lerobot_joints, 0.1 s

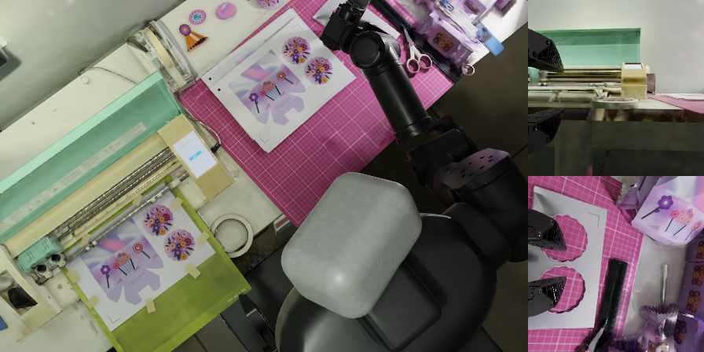R joints -19 -12 -10 -79 -65 28 -76, 485 -468 34, 16 -50 -85, -95 -32 0, 33. L joints 52 2 -12 -82 -86 11 64, 126 169 34, 100 -4 -1, -1 0 -100, 45. Camera 143 94 1317, 14 -11 -98, -61 -79 0
{"right_j1.pos": -18.9, "right_j2.pos": -11.9, "right_j3.pos": -10.0, "right_j4.pos": -79.0, "right_j5.pos": -64.9, "right_j6.pos": 28.0, "right_j7.pos": -76.0, "right_grip.pos": 36, "left_j1.pos": 51.6, "left_j2.pos": 2.4, "left_j3.pos": -12.2, "left_j4.pos": -82.3, "left_j5.pos": -86.5, "left_j6.pos": 10.9, "left_j7.pos": 63.9, "left_grip.pos": 49}

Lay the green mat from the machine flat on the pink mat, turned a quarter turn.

{"right_j1.pos": -18.6, "right_j2.pos": -14.4, "right_j3.pos": -9.0, "right_j4.pos": -83.9, "right_j5.pos": -69.7, "right_j6.pos": 29.0, "right_j7.pos": -81.4, "right_grip.pos": 36, "left_j1.pos": 49.2, "left_j2.pos": 5.1, "left_j3.pos": -15.8, "left_j4.pos": -83.6, "left_j5.pos": -84.4, "left_j6.pos": 13.4, "left_j7.pos": 61.4, "left_grip.pos": 48}
